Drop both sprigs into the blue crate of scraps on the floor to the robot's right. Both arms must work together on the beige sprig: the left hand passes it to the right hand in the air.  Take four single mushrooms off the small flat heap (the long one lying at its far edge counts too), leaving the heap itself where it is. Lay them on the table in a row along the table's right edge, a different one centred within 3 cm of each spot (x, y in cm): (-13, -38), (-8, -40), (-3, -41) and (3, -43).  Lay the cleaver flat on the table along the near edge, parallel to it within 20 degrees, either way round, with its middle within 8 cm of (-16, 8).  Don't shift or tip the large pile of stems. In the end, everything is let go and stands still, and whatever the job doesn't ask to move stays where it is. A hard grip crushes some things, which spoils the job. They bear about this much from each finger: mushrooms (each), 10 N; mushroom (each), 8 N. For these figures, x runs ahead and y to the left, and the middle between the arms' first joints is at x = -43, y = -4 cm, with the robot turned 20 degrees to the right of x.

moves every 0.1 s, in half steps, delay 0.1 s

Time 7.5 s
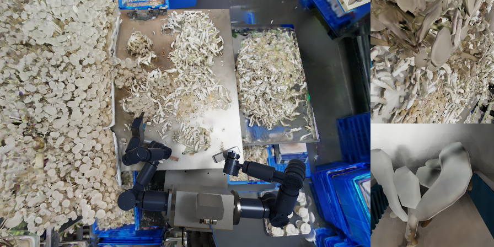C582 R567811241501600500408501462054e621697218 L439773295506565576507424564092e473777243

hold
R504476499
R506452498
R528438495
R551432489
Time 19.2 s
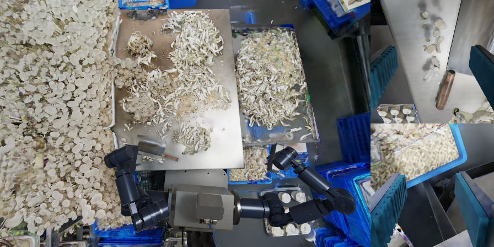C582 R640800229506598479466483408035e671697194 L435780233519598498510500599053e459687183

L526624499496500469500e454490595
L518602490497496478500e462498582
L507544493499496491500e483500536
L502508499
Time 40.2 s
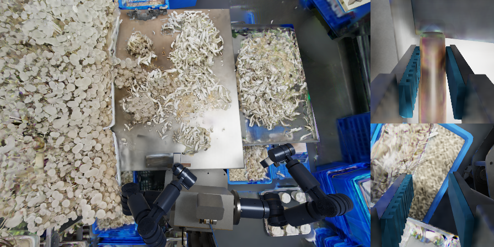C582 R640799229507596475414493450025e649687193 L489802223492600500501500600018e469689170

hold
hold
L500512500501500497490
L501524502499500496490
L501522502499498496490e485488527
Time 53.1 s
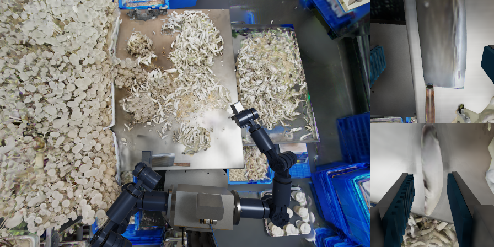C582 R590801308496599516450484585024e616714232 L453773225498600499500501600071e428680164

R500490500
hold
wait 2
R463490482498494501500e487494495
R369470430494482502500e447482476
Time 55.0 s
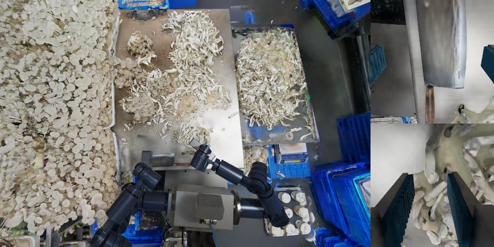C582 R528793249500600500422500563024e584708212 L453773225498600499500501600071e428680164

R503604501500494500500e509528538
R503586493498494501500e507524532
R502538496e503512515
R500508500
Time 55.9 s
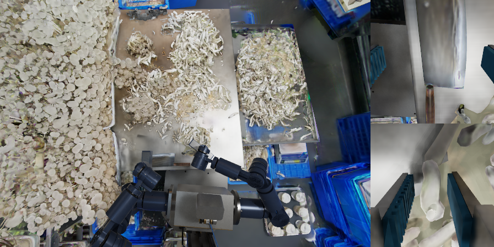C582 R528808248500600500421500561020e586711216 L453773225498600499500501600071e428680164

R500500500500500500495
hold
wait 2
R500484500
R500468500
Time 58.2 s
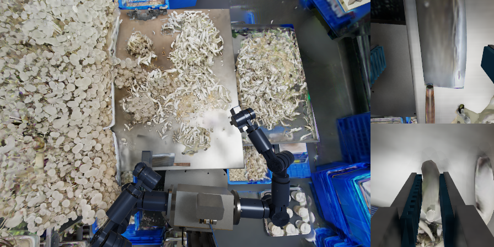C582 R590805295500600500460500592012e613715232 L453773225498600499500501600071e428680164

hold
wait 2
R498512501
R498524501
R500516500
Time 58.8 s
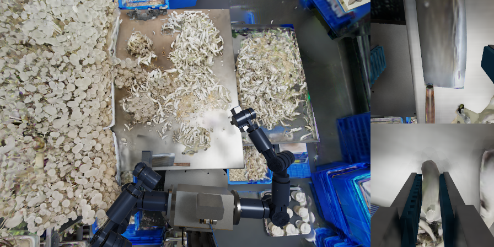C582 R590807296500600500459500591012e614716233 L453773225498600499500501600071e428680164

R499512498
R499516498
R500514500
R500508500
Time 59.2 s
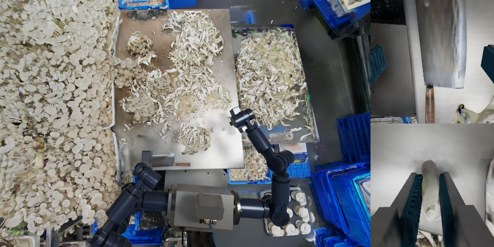C582 R590810295500600500459500591012e614716233 L453773225498600499500501600071e428680164

R500504500500500500509
R500500500500500500509
hold
hold
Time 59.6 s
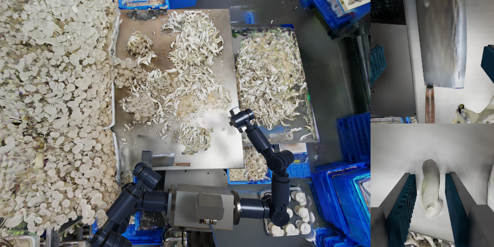C582 R590811295500600500459500591021e614716233 L453773225498600499500501600071e428680164

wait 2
R500484500
R500470500
R500450500
R500436500
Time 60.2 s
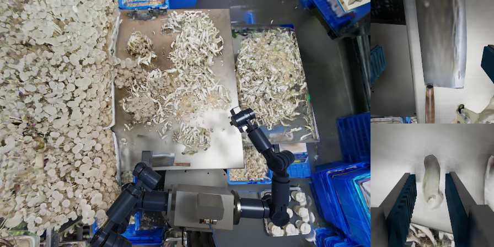C582 R590807295500600500460500592021e614716233 L453773225498600499500501600071e428680164

R500460500
R500490500
hold
hold
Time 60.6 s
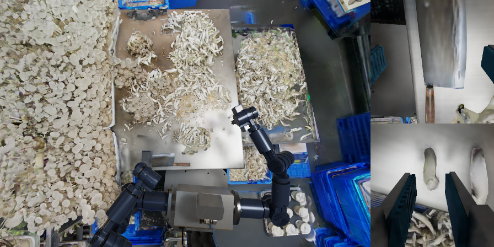C582 R590800296500600500460500592021e612714231 L453773225498600499500501600071e428680164

R486496497e495498496
R446488489502502503500e482492491
R396478472504504509500e465482478
R355472452506502513500e453476467
R327468430506502513500e442474458
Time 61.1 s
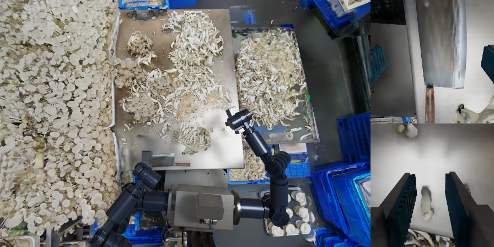C582 R571796290495600503462496593021e606712227 L453773225498600499500501600071e428680164

R314470407504502512500e435476452
R318476388500504514500e433480449
R329484372497502514500e437482444
R354492370497502509500e442488448
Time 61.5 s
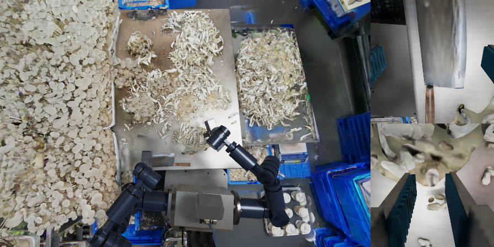C582 R537791271486599504466491594021e595707219 L453773225498600499500501600071e428680164

R383498379496502505500e451494454
R417502404495500503500e463498465
R453504443e478498479
R484502477e493498490
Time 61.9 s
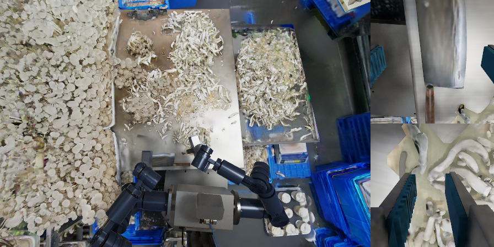C582 R514791247482598501467493594021e585706210 L453773225498600499500501600071e428680164

R497500495
hold
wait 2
R495538503e500514517
R481604504e495546545
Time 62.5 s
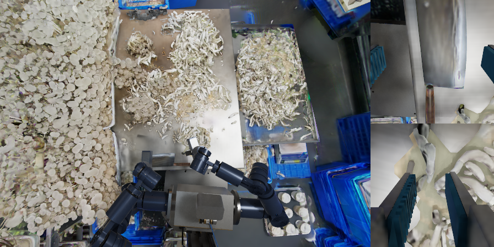C582 R513792247482598501467493594021e584707210 L453773225498600499500501600071e428680164

R475614495e492554549
R484558491e495530525
R496512498
hold
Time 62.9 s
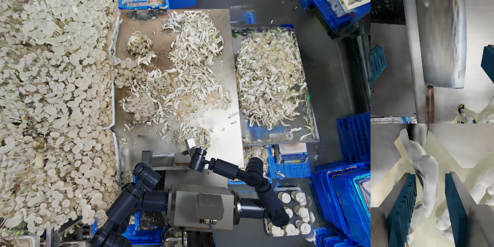C582 R510808247482598501468493594021e584714217 L453773225498600499500501600071e428680164

hold
hold
R500500500500498500488
R500500500500498500488
hold
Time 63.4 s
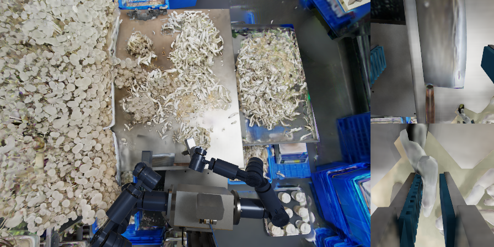C582 R510808247482598501467493594010e584714217 L453773225498600499500501600071e428680164

hold
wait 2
R500486500
R500470500
R500450500
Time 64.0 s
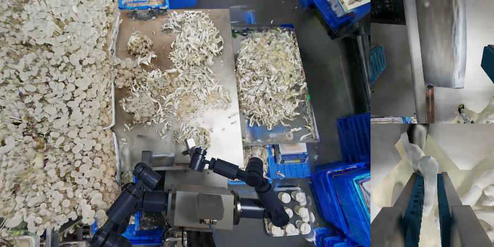C582 R509805247481598501467493594010e584713216 L453773225498600499500501600071e428680164

R500434500
R500460500e494482477
R500490500e494490485
hold
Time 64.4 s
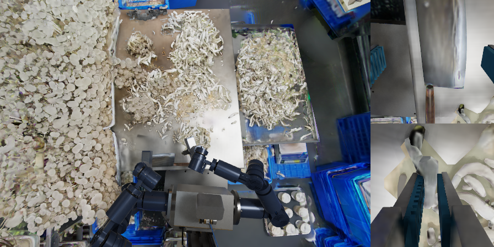C582 R510797247481598501467493594010e584710214 L453773225498600499500501600071e428680164

hold
hold
R511498512e511496505
R540494540503496501500e532492519
R581492575504492499500e561486536
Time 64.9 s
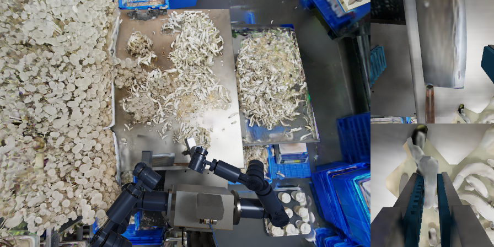C582 R513796250482598501465492593010e588710216 L453773225498600499500501600071e428680164

R620492604504492499500e587486549
R653496613503490501500e611488555
R679506607500488500500e627494551
R694516594499488498500e634500543
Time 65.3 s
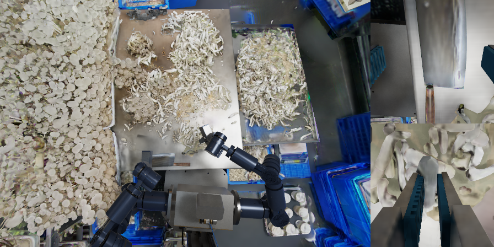C582 R543796272482598502456490589010e607708224 L453773225498600499500501600071e428680164

R697526571497490499500e635506531
R684532545496490501500e629508518
R659534526496492501500e611512509
R620528512497494502500e584512503
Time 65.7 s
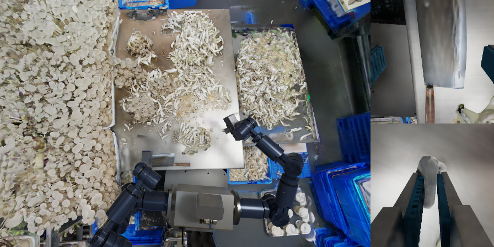C582 R581802283482598498448493585010e631709230 L453773225498600499500501600071e428680164

R570518503e550506499
R527508501e519504499
R507502500
R501500502
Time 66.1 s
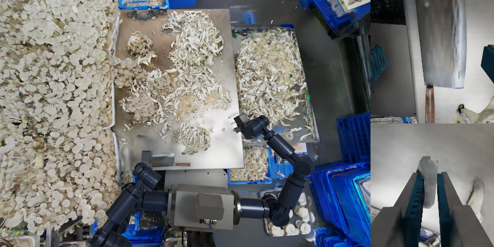C582 R591805283481598497448493585010e640710230 L453773225498600499500501600071e428680164

R500500500
hold
R500512500
R501522502
R500516500
R500514500
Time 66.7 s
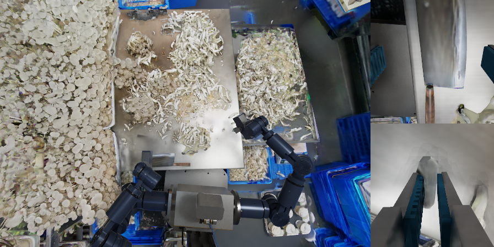C582 R590807283481598497447493585010e640711230 L453773225498600499500501600071e428680164

R500516500
R502514499
R500508500
R500504500499498498512
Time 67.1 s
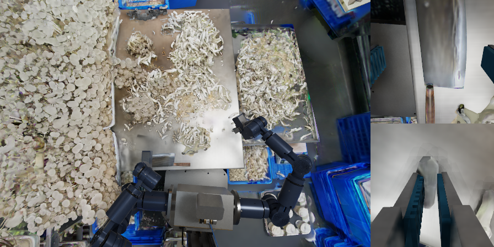C582 R590810283481598497447493584010e640712231 L453773225498600499500501600071e428680164

R500502500499498498512
hold
hold
hold
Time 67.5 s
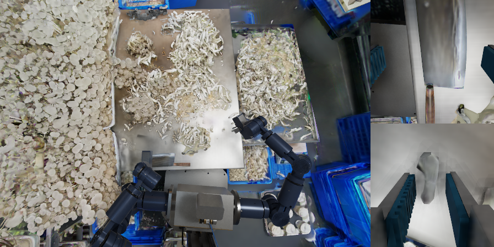C582 R591810283482598496447493585022e640712231 L453773225498600499500501600071e428680164

hold
R503484501
R506468501
R510450500
R511436502
R506460501
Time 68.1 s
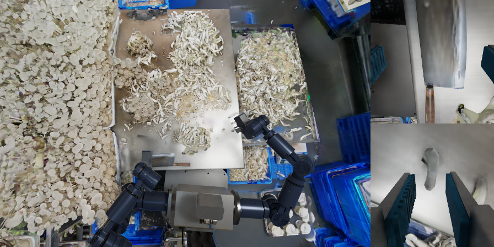C582 R592801283482598496446494584022e640710230 L453773225498600499500501600071e428680164

R500490500
hold
hold
R498500501501498502500e500498500
R489498502503490501500e493498500
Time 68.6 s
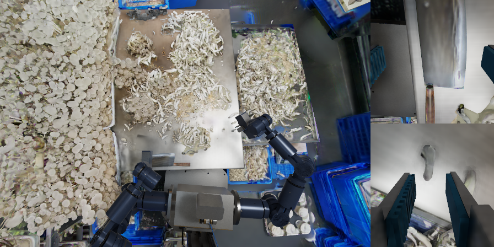C582 R592799284482598496446493584022e639708229 L453773225498600499500501600071e428680164

R477494506506482498500e482498503
R464492508511472498500e472498502
R454492510513462498500e465496502
R444490510513456498500e456498503
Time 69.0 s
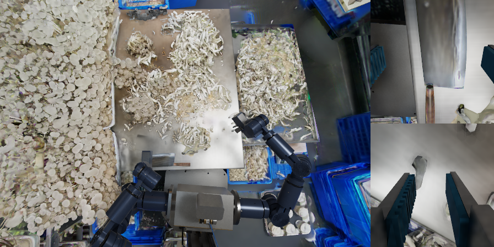C582 R586798285483599499430489571022e635708229 L453773225498600499500501600071e428680164

R435488508515450497500e451498502
R429488506518444497500e446498499
R423488505518442497500e442498497
R418486501517440496500e439502496
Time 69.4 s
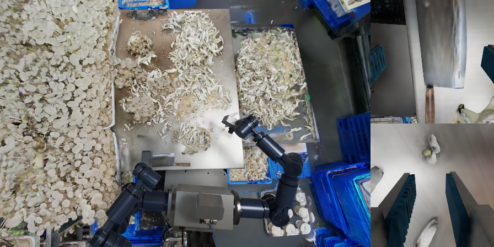C582 R574796286485599504410484541022e626708229 L453773225498600499500501600071e428680164

R413488497518438495500e438502494
R412490493518438495500e437502490
R414490489517438493500e439504489
R417492485515440494500e442504487
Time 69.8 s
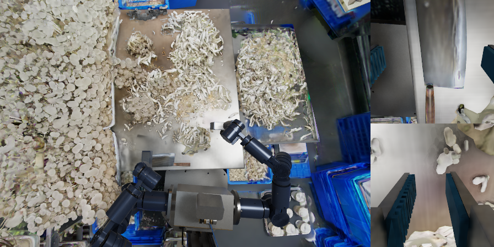C582 R553793286485598510402486488022e612708227 L453773225498600499500501600071e428680164

R421494481515444494500e447504486
R426496481514448495500e453504484
R433496481512454496500e455504485
R443496481511462495500e463504485
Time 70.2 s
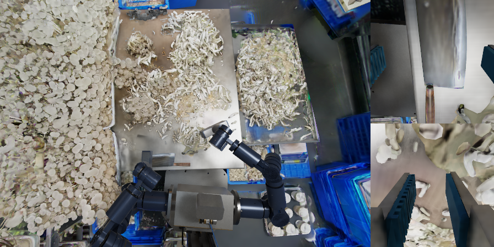C582 R538792282484598514414493450022e601710225 L453773225498600499500501600071e428680164

R454498483509468496500e470504489
R466500487506476498500e479502490
R481498494503486498500e488502494
R493498497e494502499
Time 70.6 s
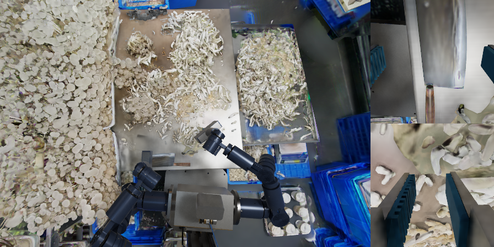C582 R530791279483597516424497435022e596710223 L453773225498600499500501600071e428680164

hold
hold
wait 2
R493538507e488518508
R483604517497496495500e460556520
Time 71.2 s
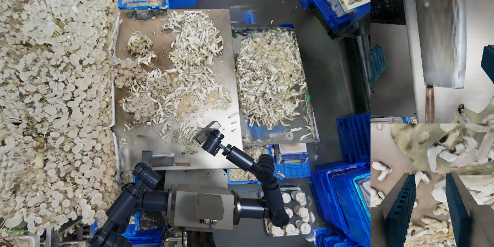C582 R530792280483597516424498435022e595711223 L453773225498600499500501600071e428680164

R479614512495494493500e452566519
R487558502e476534507
R496512501
hold
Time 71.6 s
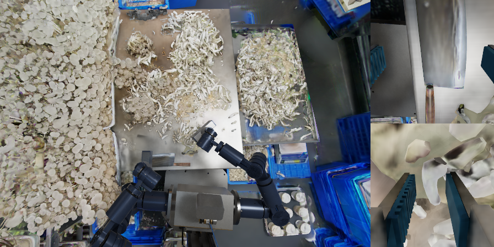C582 R528808282486598514426499433022e589720226 L453773225498600499500501600071e428680164

hold
hold
R500500500500500500488
R500500500500500500488
